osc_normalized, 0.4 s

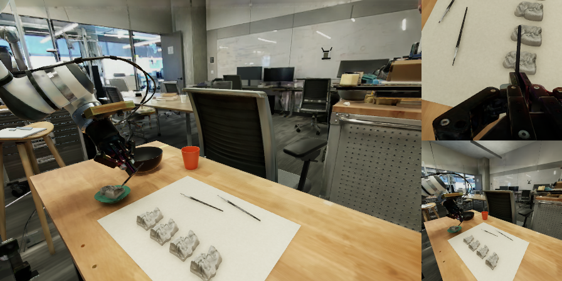R 486 68 125, 18 -66 -73, -97 -24 -2, 4. Camera 240 -468 387, 70 64 -31, 67 -74 -2

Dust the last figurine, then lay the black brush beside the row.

[0.004, 0.000, 0.070, 0.001, -0.004, 0.001, 1.00]
